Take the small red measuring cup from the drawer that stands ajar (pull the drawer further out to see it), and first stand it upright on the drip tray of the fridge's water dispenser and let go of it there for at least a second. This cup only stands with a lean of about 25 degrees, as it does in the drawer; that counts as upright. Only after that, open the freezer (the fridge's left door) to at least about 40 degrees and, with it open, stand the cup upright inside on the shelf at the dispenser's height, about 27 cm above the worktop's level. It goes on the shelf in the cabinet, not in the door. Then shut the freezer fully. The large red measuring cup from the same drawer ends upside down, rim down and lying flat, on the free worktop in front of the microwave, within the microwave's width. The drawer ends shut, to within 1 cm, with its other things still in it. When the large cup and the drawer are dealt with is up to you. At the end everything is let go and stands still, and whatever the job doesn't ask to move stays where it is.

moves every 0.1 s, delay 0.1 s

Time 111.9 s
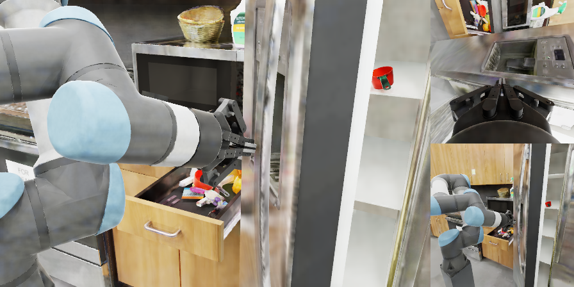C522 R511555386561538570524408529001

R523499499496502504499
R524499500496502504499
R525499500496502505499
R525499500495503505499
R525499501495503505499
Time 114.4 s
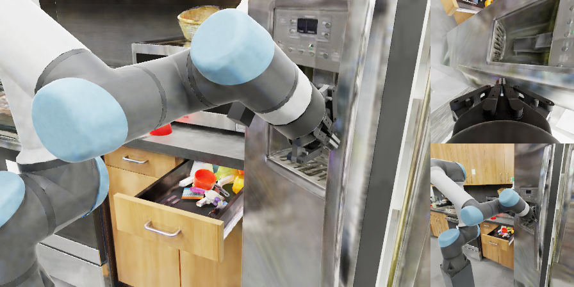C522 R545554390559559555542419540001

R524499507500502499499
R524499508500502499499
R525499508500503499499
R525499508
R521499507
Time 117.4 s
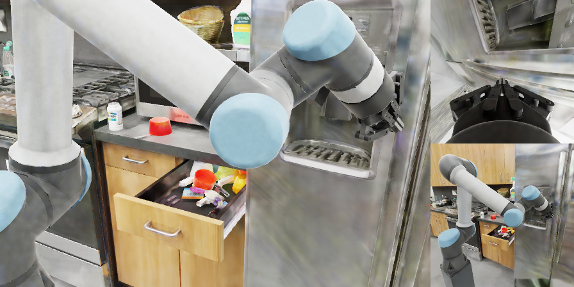C522 R575551403565559548547419535001

R481474475
R488484486
R494491493
R497495497
R498498499
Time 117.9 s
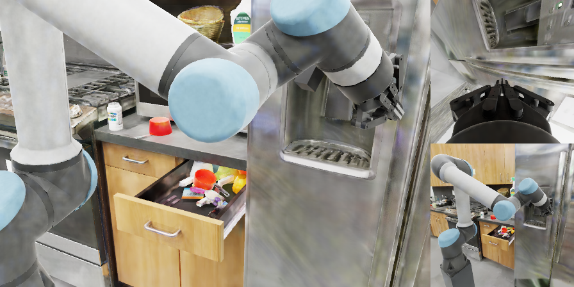C522 R570544396566558548547419535001

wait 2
R501501502
R501501501
R500510507
R494534522499499503499
R482569546498497507499
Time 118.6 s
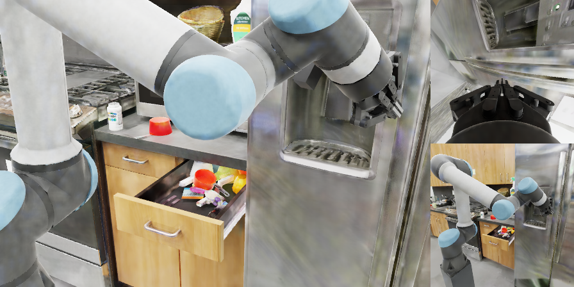C522 R570544396566558548546419535001

R463607573495494511499
R466594565496494510499
R444618582494492512499
R453589562495494509499
R426611577493491512499
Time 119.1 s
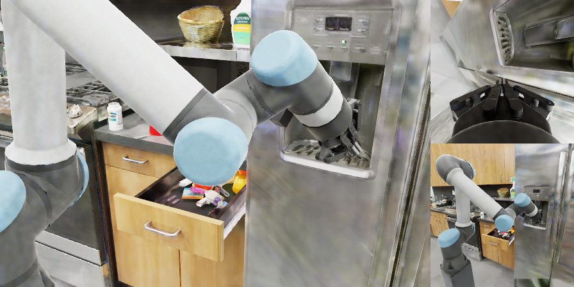C522 R560570414557566549551425541001

R439584558494493509499
R408604570491491511499
R426579552493493509499
R395593559490491511499
R416570543492493508499
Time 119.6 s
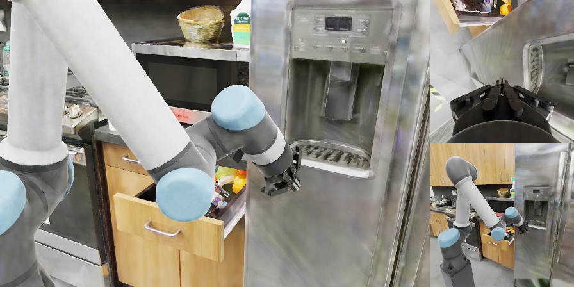C522 R538598433546575548555434551001

R389578545490491509499
R413557531492493507499
R392560529490492508499
R384556522488491508499
R406543515490493506499
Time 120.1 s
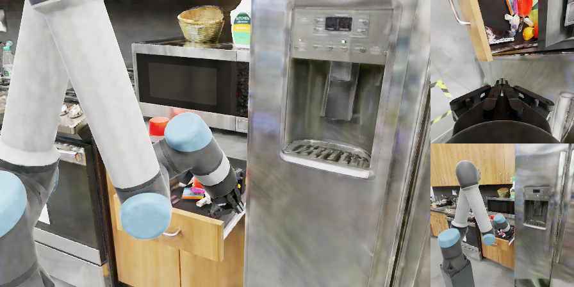C522 R509619444536582544555444561001

R410536509491493505499
R430526504493494504499
R451517501495496503499
R470510500497497502499
R484506500
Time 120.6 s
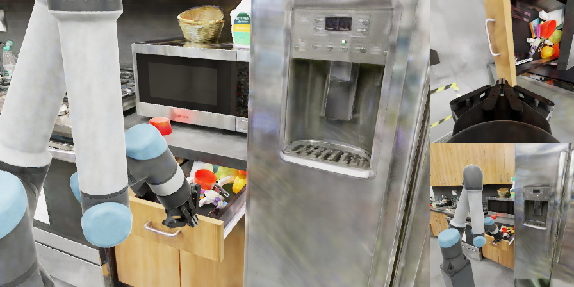C522 R484630447529588538553452570001

R492503500
R497502500
R498501500
hold
hold
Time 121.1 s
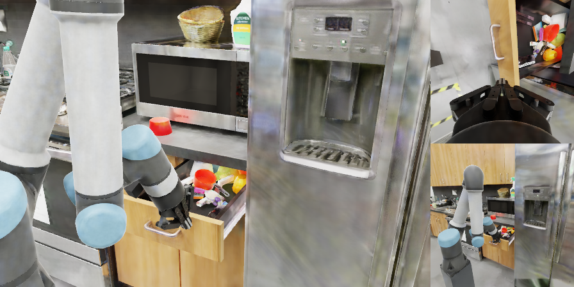C522 R481631446528588538553453571001

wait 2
R503504503
R505509507
R507513511
R508515513
R509516515
R509517515
R510517515
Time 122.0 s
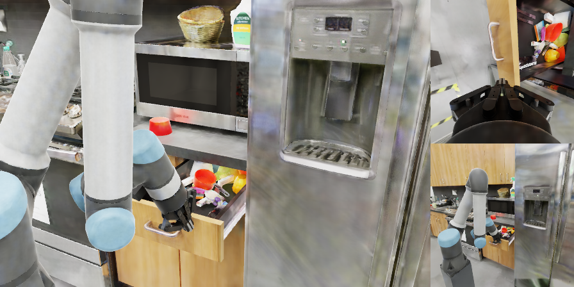C522 R482634449528588538553453571001

R508515513
R508511513
R508507512501501499499
R508504513502501498499
R508503513502501498499
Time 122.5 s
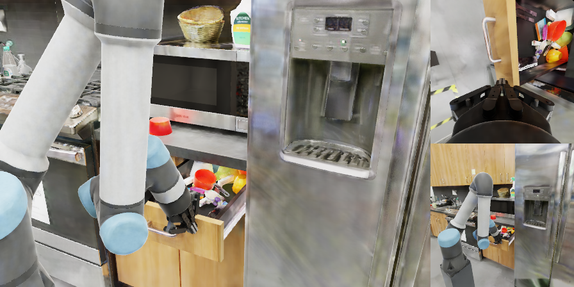C522 R484639453528588538553453571001

R508502513503500497499
R508502514503500497499
R510502516504500497499
R511502519504500497499
R512502521504500497499
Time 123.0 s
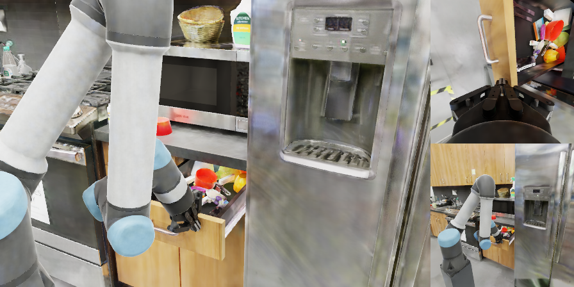C522 R486639457530587540552450569001

R512503522505500497499
R513503523505500496499
R513503523505500496499
R513503523505500496499
R511502519504500497499
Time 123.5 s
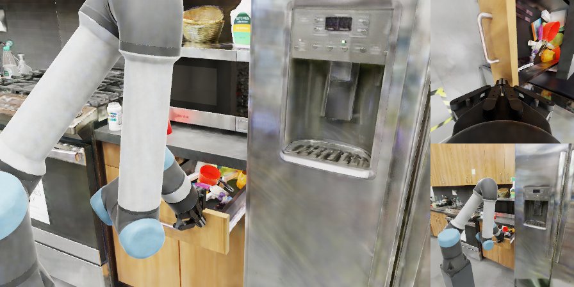C522 R489640464533584544550445567001

R511502519504500497499
R511502520504500497499
R511502521505500497499
R512503522505500497499
R512503523505500497499
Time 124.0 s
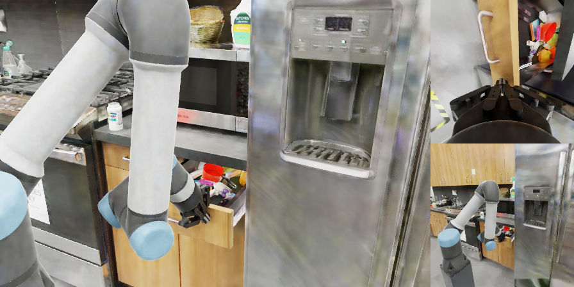C522 R492641469536581547548441565001

R512503523505500497499
R512503523505500496499
R511502520504500497499
R511502520504500497499
R511502520504500497499
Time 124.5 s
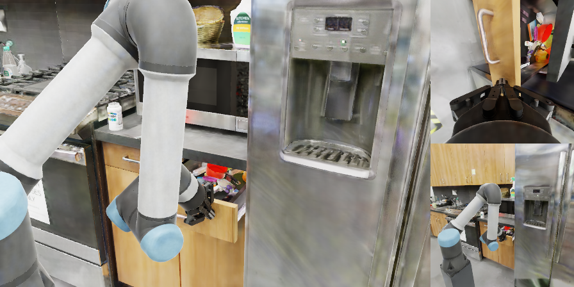C522 R495642476538577551546436562001

R511503521505500497499
R512503522505500497499
R512503522505500497499
R513503522505500496499
R513503523505500496499
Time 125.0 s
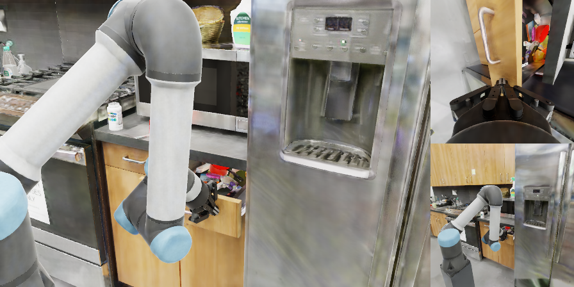C522 R499643482541573554544432559001

R511502519504500497499
R511502519504500497499
R511503519504501497499
R511503521504501497499
R512503522505501497499
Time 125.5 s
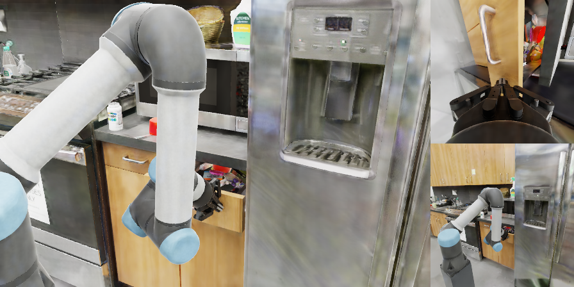C522 R502644488543570558541428556001

R512503522505500497499
R512503522505500497499
R512503522505500496499
R511503519504500497499
R511503519504500497499
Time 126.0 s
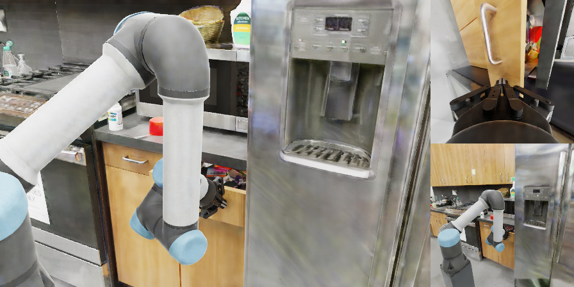C522 R505645495545565561539424552001

R511503520504500497499
R511503521504500497499
R512503522504500497499
R512503522504500497499
R512503522505500496499
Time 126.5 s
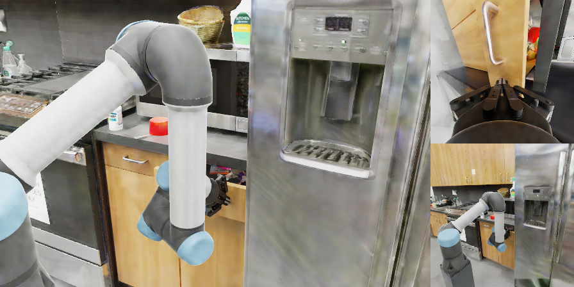C522 R508646501547561563537421549001

R513503522505500496499
R511503519504500497499
R511503519504500497499
R511503519504500497499
R511503520504500497499
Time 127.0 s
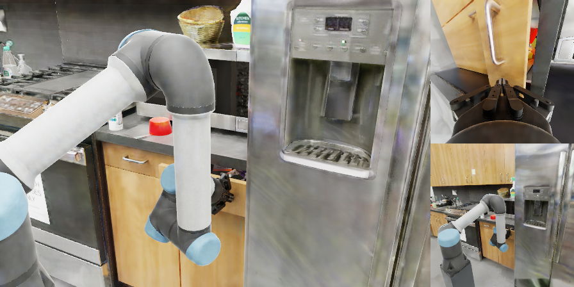C522 R511647507549557566534418545001

R512503521505500497499
R512504522505500497499
R512504522505500497499
R512504523505500497499
R511503519504500497499
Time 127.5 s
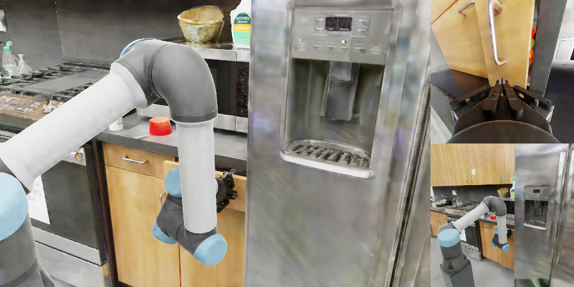C522 R514647513551552569531414541001

R511503519504500497499
R511503519504500497499
R512503520504501497499
R512503521504501497499
R512504522504501497499
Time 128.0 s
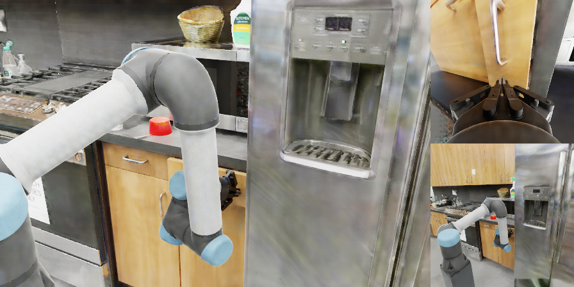C522 R517648519553547571528412538001

R512504522504500497499
R512504522505500496499
R511503519504500497499
R510503518504500497499
R509503516503500498499
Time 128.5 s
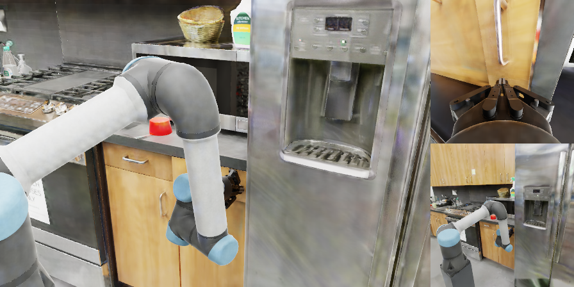C522 R520649525554542573525409534001

R508503514503500498499
R507502513503500498499
R506502510
R505502509
R498494497
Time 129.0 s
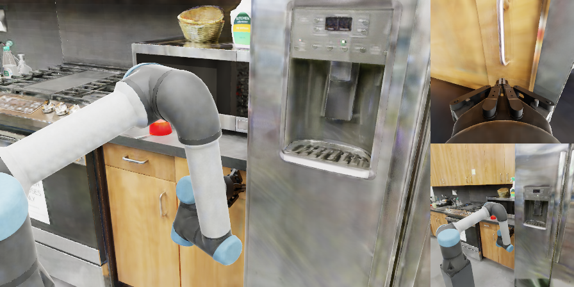C522 R522650530555539574523408531001

R492487486
R483474468501500500514
R476461454
R472449445501500500520
R469441441500500500520
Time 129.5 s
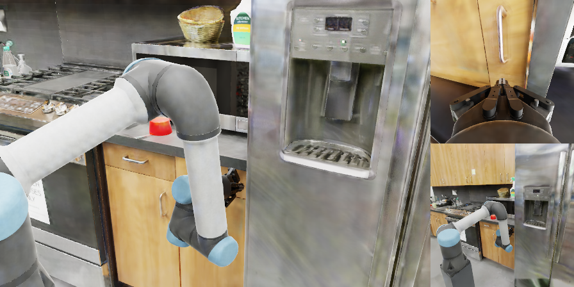C522 R519646524555538574523408530006

R476451454500500500532
R476448454500500499527
R476445454501500499523
R474439449501500499540
R471434445501500499531
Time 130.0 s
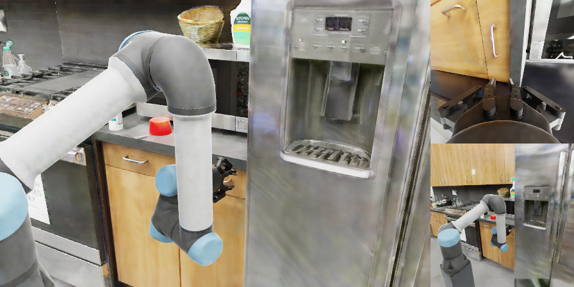C522 R511631508555538574523408531037

R478447457501500500540
R477446456500500500540
R476444455500500500531
R481455464500500500522
R486467474500500499510
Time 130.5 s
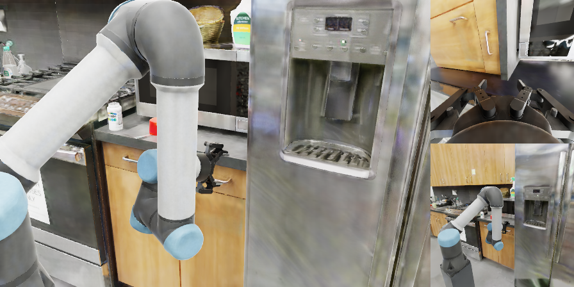C522 R504614494555538574523408531078

R492480485
R497489492
R499493496
R501495498
R501496499
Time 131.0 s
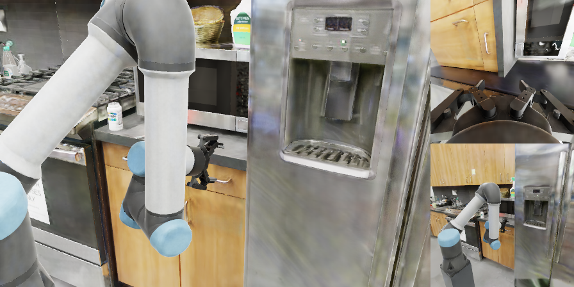C522 R501608489555538574523408531085

R501498500
hold
hold
hold
hold
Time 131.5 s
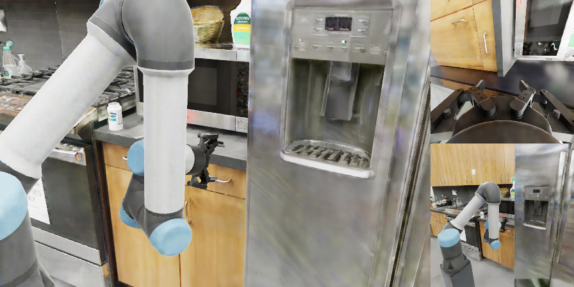C522 R501607488556538574522407530085

hold
hold
hold
hold
hold
